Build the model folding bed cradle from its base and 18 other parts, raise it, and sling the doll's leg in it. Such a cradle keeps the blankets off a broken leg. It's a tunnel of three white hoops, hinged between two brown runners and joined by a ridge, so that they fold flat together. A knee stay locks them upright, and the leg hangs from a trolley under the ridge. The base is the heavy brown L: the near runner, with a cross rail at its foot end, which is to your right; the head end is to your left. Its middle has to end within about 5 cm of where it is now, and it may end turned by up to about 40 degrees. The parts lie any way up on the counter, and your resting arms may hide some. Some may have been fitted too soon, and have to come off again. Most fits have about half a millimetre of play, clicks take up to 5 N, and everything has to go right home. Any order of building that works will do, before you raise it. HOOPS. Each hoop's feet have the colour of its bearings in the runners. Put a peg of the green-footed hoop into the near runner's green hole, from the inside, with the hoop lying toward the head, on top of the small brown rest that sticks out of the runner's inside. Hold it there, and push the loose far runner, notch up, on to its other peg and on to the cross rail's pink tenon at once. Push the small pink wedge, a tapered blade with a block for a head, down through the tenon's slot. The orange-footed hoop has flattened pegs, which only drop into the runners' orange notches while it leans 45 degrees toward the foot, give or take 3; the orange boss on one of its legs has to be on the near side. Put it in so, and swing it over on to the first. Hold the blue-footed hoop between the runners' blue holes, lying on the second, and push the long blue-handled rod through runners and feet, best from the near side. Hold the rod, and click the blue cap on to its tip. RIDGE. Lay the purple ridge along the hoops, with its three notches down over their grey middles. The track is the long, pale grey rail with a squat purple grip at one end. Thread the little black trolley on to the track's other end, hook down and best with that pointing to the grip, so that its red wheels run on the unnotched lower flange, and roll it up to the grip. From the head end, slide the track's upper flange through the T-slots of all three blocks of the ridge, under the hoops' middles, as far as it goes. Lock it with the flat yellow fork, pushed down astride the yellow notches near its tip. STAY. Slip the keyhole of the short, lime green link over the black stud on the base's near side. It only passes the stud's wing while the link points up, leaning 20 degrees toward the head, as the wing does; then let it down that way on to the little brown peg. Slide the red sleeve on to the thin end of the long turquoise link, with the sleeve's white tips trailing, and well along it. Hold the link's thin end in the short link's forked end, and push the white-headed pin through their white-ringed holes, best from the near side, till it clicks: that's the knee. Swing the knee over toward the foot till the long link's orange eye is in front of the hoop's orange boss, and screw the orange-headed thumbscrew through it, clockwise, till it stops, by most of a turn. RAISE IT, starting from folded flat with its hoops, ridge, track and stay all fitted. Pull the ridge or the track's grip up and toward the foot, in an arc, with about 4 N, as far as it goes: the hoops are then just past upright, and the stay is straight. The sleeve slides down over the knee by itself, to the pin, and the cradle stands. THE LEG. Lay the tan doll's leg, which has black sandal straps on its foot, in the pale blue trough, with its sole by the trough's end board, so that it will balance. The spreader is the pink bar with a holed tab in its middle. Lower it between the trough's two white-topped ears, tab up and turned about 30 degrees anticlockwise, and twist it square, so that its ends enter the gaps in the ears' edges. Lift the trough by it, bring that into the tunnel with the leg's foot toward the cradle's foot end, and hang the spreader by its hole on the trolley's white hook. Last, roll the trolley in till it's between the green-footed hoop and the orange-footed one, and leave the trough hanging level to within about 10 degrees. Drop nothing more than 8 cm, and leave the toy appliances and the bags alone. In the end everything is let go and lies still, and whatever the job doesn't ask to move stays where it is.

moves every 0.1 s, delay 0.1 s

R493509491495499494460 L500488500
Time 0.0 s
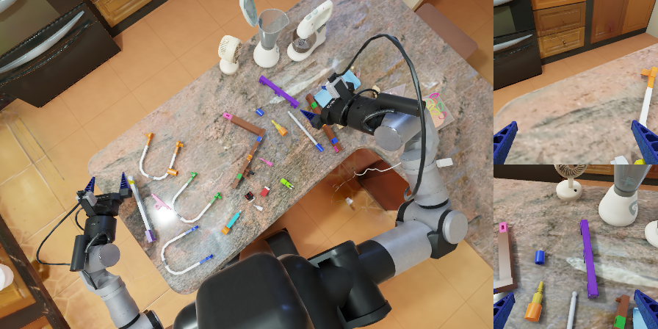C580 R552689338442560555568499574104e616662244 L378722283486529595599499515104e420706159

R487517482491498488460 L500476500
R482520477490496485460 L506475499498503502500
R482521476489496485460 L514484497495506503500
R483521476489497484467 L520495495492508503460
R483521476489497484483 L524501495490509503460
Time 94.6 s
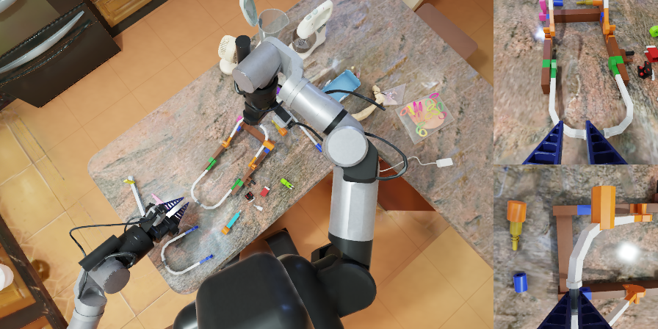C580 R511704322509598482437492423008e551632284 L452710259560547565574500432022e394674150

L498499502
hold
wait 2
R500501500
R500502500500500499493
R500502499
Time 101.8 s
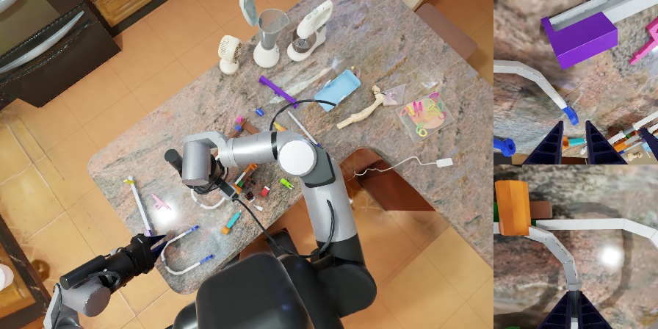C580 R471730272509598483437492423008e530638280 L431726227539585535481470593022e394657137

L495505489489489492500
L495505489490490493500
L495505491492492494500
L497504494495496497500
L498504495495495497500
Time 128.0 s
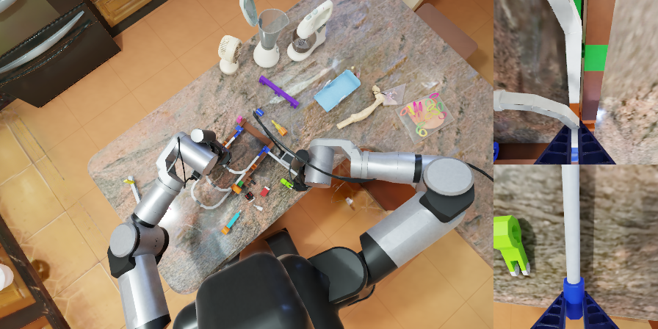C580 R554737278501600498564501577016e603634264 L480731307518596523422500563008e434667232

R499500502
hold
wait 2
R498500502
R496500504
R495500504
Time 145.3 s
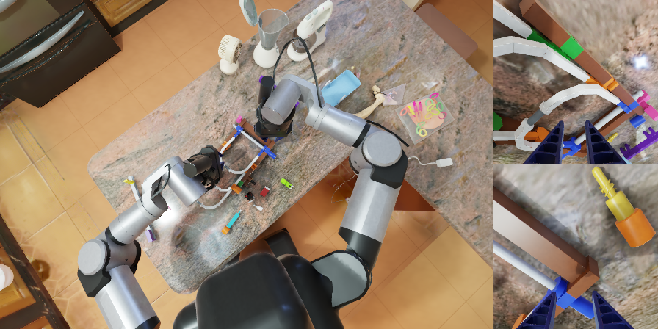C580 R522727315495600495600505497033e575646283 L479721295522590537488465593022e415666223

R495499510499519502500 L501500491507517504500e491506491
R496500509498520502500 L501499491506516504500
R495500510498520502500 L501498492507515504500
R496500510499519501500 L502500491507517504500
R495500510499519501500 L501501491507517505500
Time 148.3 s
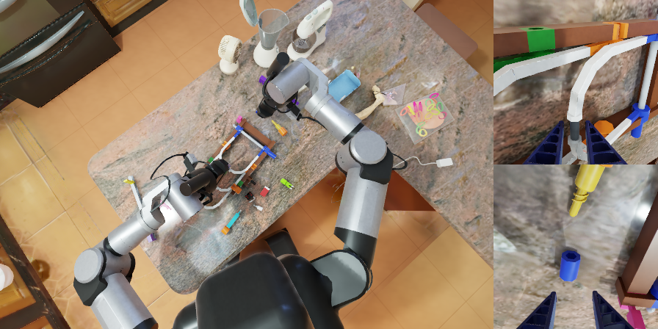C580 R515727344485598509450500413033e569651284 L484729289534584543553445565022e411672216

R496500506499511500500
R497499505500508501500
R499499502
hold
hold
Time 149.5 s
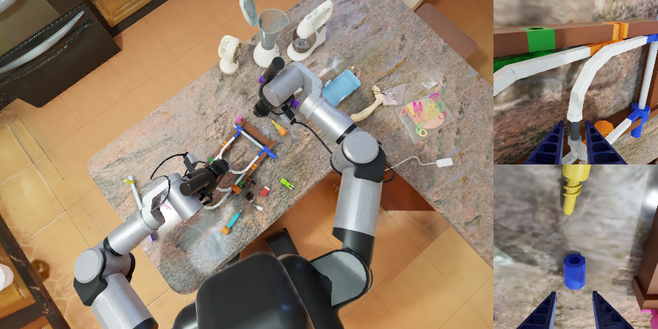C580 R513733346486598511439500421033e566653284 L484729289534584543553445565022e411672216

R499511500
R499509500
R499507500
R500507501
R499507500
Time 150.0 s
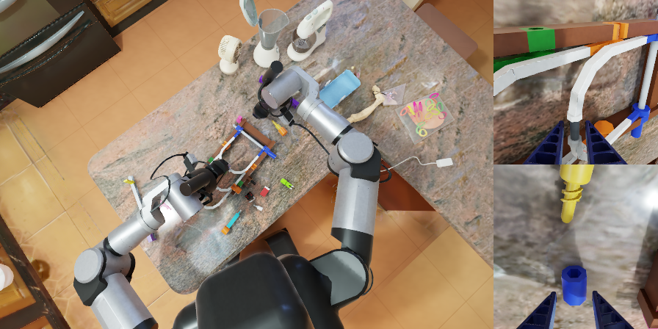C580 R513738347486598511439500421033e564656284 L484729289534584543553445565022e411672216

R499508500
R499505500
R500503500
hold
R500501500500500500467
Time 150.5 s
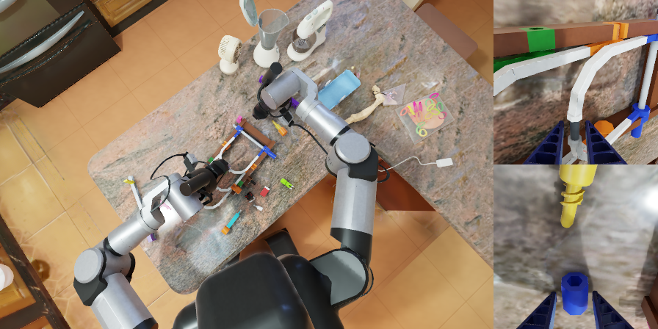C580 R513740347486598511439500421033e563657284 L484729289534584543553445565022e411672216

R500500499500500500467
R500500499500500500480
R500500500500500500481
R500500501500500500481
hold
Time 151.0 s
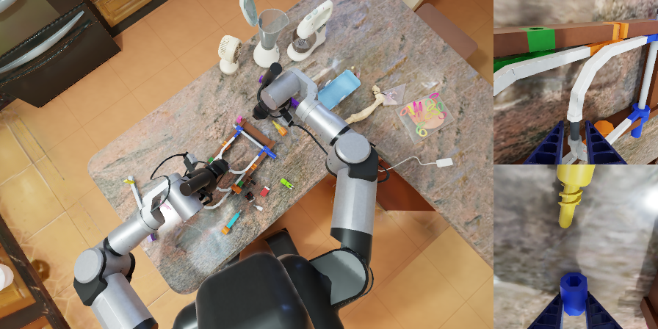C580 R513740347486598511439500421020e563657284 L484729289534584543553445565022e411672216

hold
hold
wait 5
L500500500500500500479
L500500500500500500479
L500500500500500500491
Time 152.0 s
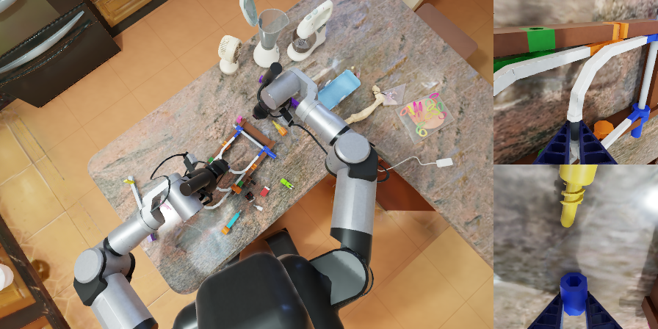C580 R513740347486598511439500421020e563657284 L484729289534584543553445565009e410672216

L500500500500500500494
L500500500500500500494
L500500500500500500494
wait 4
L499502499
L498503497
L498503497
L498503498
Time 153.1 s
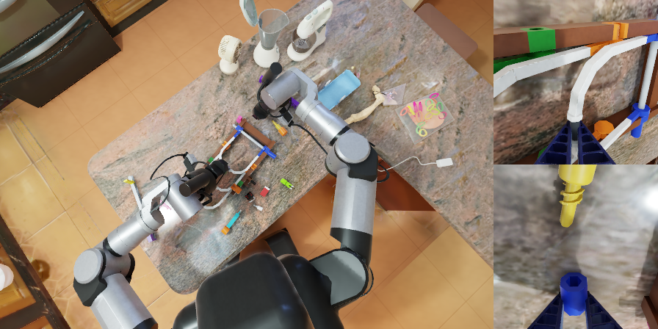C580 R513740347486598511439500421020e563657284 L484729289534583543553445565008e410672216

L498503498
L498503498
L498503498
L498503498
L498502498
L498502498
L498504497
L499505496
L499505496
L498505496
L498505496
L498505496
L498505496
L498505496
L498505496
L498505496
L499506496
L499507496
L499506495
L499506495
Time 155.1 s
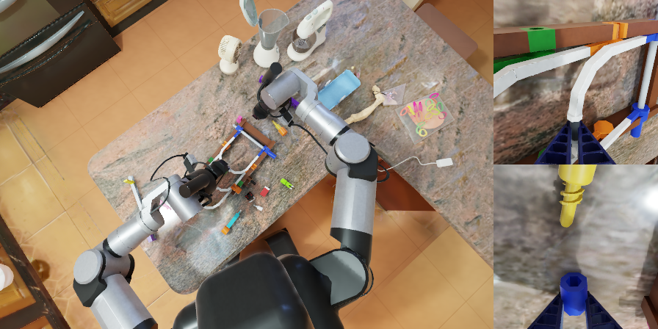C580 R513740347486598511439500421020e563657284 L484729289535583544552444564008e410672215

L499506496
L499506496
L499506495
L499506495
L499506496
L499506496
L498507495
L498508495
L498508495
L498507495
L498507495
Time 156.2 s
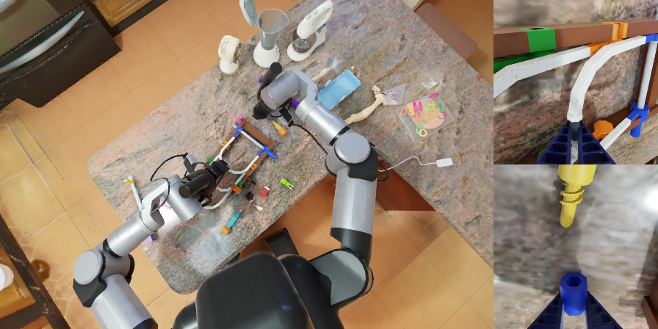C580 R513740347486598511439500421020e563656284 L484729289535583544552444564008e410672215

L498507495
L498507495
L498507495
L498507495
L498507495
R500486500 L498507495
R500472499 L498507495
R492461500504500498490 L498507495
R486460497506500496490 L498507495
R474464492510499493490 L498507495
R469470491513500490490 L498507495
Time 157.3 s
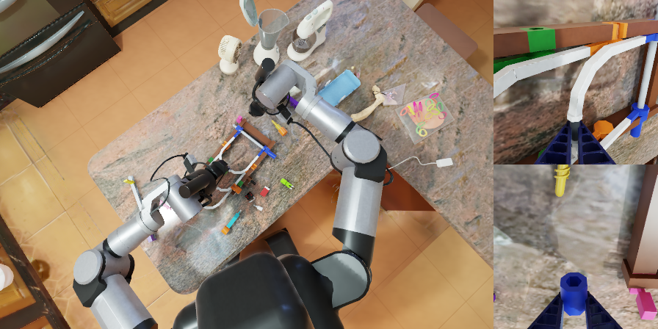C580 R508724346493598518438510423020e563649285 L484729289535583544552444564008e410672215

R462481487513499490490 L498507495
R463489487513499490490 L498507495
R474495490509499492490 L498507495
R474502491509499492490e470507499 L498507495
R473508492511501491490e461513496 L498507495
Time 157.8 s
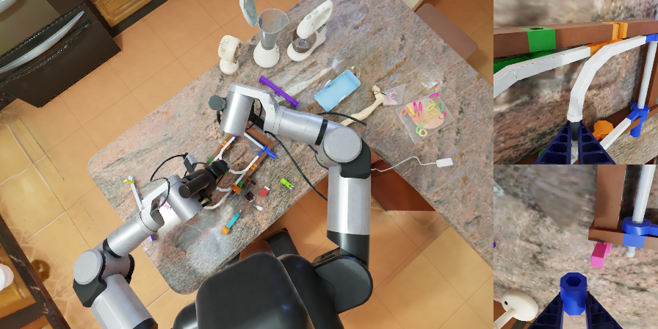C580 R494718341508593536441534426020e551645285 L484729289535583544552444564008e410672215

R473509489508500493490 L498507495
R484515495506500495490 L498507495
R489521499505500496490 L498507495
R492520497503500497490 L498507495
R497517499 L498507495
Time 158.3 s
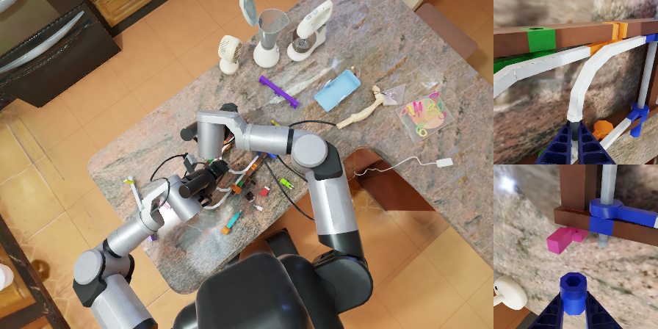C580 R484725337517586547446548431020e537651283 L484729289535583544552444564008e410672215

R499516501 L498507495
R500517500 L498507495
R500510500 L498507495
R500508500 L498507495
R500508501 L498507495
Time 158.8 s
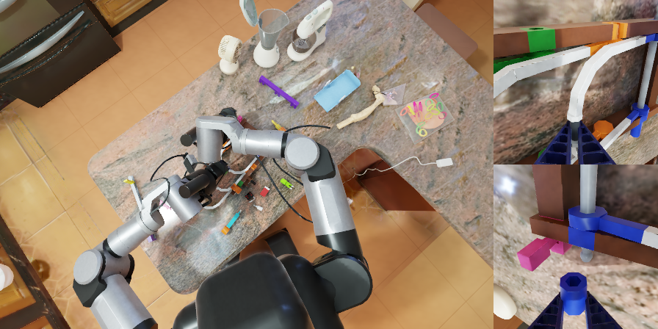C580 R483732337518586548446549432020e535655282 L484729289535583544552444564008e410672215

R500509500 L498507495
R500508500 L498507495
R500507500 L498507495
R500507501 L498507495
R500507501 L498507495
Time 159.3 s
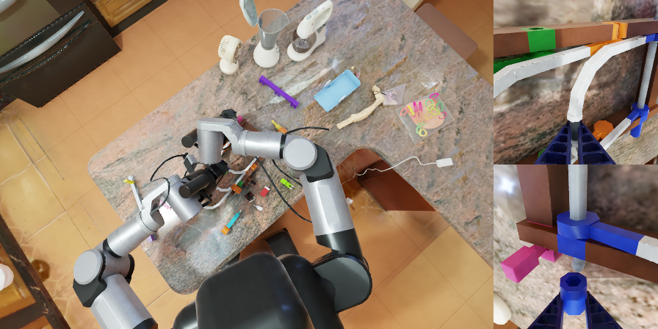C580 R483735337518586548446549432020e534656282 L484729289535583544552444564008e410672215

R500505500 L498507495
R500502500 L498507495
L498507495
L498507495
L498507495
L498507495
L498507495
L498507495
R502501499 L498507495
R504501498501500500490 L498507495
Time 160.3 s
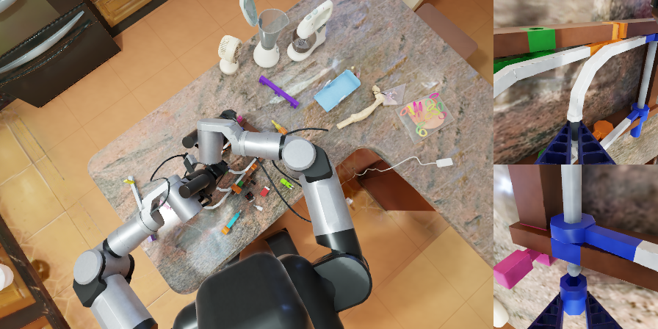C580 R483737337518586548446549432020e534657282 L484729289535583544552444564008e410672215

R503500498 L498507495
R502500499 L498507495
L498507495
L498507495
L498507495
L498507495
L498507495
L498507495
L498507495
L498507495
L498507495
R501499500 L498507495
L498507495
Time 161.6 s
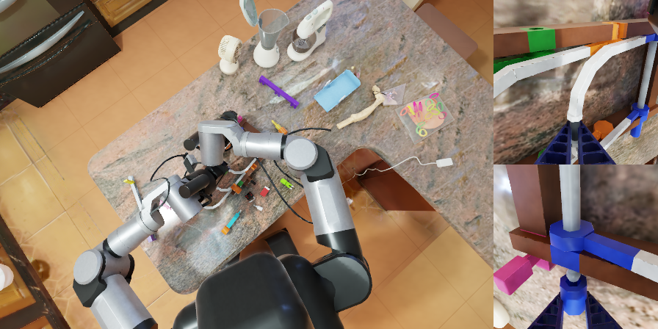C580 R484737337518585549446550433020e535657282 L484729289535583544552444564008e410672215

L498507495
L498507495
L498507495
L498507495
L498507495
L498507495
L498507495
R500500499 L498507495
L498507495
L498507495
L498507495
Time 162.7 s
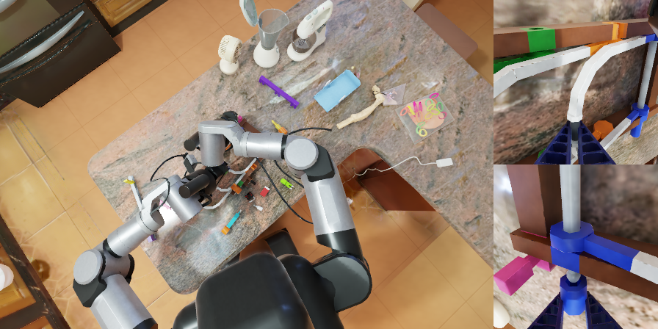C580 R484737336518585549446550433020e536657282 L484729289535583544552444564008e410672215

L498507495
L498507495
L498507495
L498507495
L498507495
L498507495
R501500499 L498507495
R502500498 L498507495
R502500498 L498507495
R502500498 L498507495
R503500498 L498507495
R503501498 L498507495
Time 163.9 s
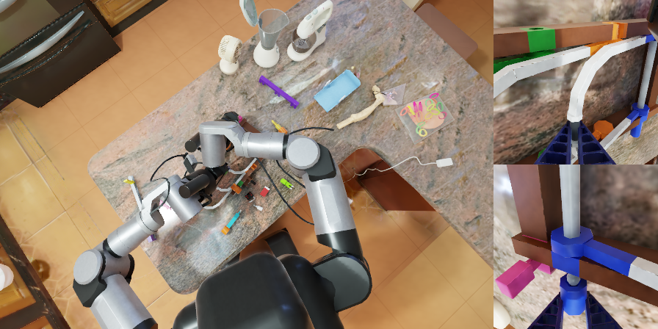C580 R485736335518585549446550433020e537657282 L484729289535583544552444564008e410672215

R503501498 L498507495
R503500498 L498507495
R503500498 L498507495
R503500498 L498507495
R503500498 L498507495
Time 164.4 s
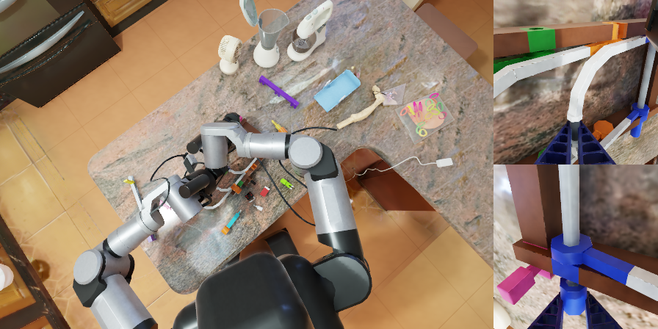C580 R486737335518585549446550433020e538657283 L484729289535583544552444564008e410672215

R504500498 L498507495
R504500498 L498507495
R504500498 L498507495
R503500498 L498507495
R503500498 L498507495
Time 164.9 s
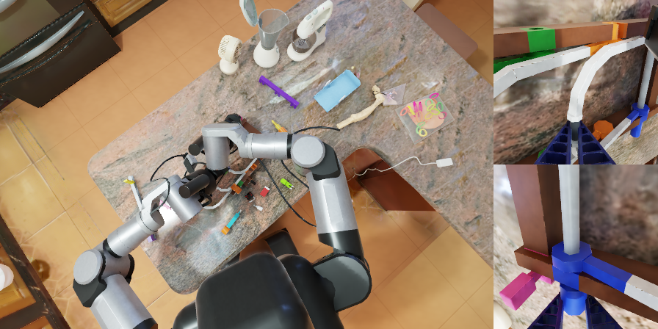C580 R487737334517585549446550432020e539657283 L484729289535583544552444564008e410672215

R504500497 L498507495
R500500500 L498508495
R500500500500500500490 L498508495
R498499501 L498507495
L498507495
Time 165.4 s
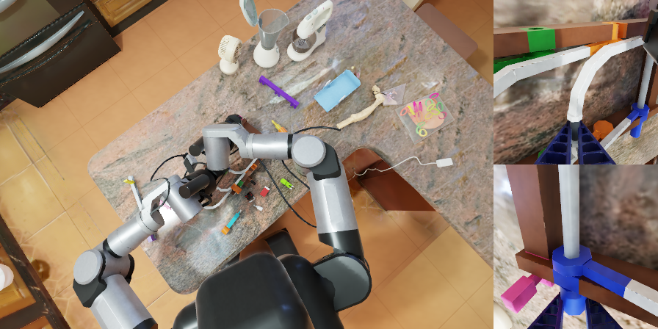C580 R488737333518585549445550433020e540657283 L484729289535583544552444564008e410672215

L498507495
L498507495
R499499501500500500514 L499506497
R499499501500500500512 L500504498
R499499500500500500510 L499505498498500501514
L499505498499500501514
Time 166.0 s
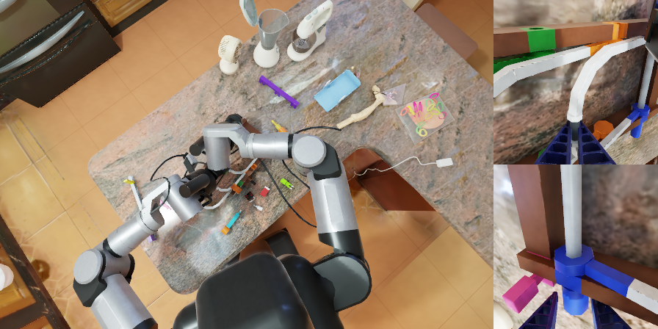C580 R488737334518585549445550433030e540656283 L484730289535583544552444564009e410672215

L500504498499500501511
hold
hold
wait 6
R492492504
R485484508
